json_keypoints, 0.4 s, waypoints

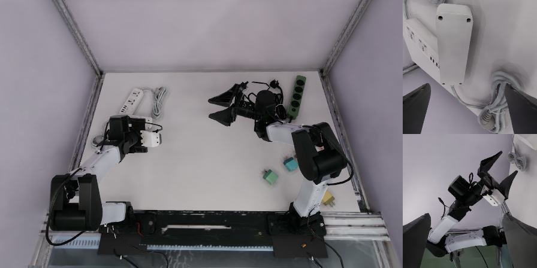R 370 -9 218, 35 94 -2, -3 -1 -100, 83. L 347 320 85, 67 -14 -73, -73 -1 -68, 83. Camera -152 10 945, 49 3 -87, 1 -100 -3
{"right": {"points": [328.2, -121.8, 219.7, 371.6, -9.1, 269.2, 368.7, -9.7, 166.4]}, "left": {"points": [266.1, 337.0, 172.0, 309.1, 319.1, 50.0, 384.6, 320.6, 119.8]}}

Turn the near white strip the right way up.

{"right": {"points": [327.8, -121.6, 220.8, 370.4, -8.9, 271.0, 368.0, -9.1, 168.3]}, "left": {"points": [284.9, 331.6, 174.1, 329.1, 324.8, 51.4, 403.2, 313.7, 121.8]}}
